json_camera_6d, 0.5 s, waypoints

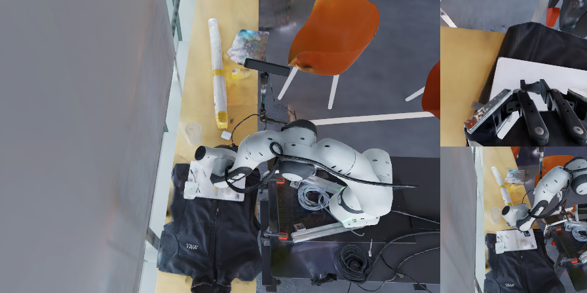R 86 149 1662, 52 35 78, 8 89 -45, 25. Camera 1590, 0 -45 -89
{"arm": {"position": [0.086, 0.149, 1.662], "rotation": [0.852, -0.300, -0.430, 0.083, 0.887, -0.454], "gripper": 0.025}}

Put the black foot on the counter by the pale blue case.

{"arm": {"position": [0.106, 0.088, 1.673], "rotation": [0.808, -0.486, -0.332, 0.333, 0.842, -0.424], "gripper": 0.000}}
